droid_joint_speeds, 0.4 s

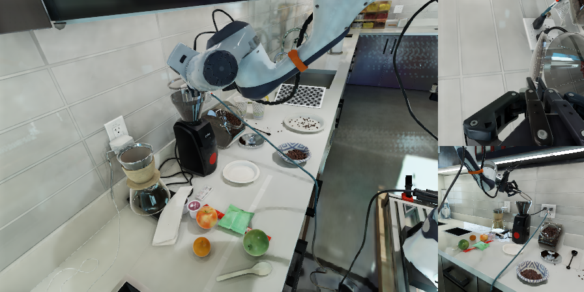R joints -12 15 15 -105 -102 137 26, 774 -82 409, 73 -62 -28, -21 18 -96, 9. Camera 302 529 622, 43 -72 -55, -88 -48 -7

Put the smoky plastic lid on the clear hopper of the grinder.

[0.00, 0.02, 0.00, -0.01, -0.03, -0.01, 0.04, 1.00]
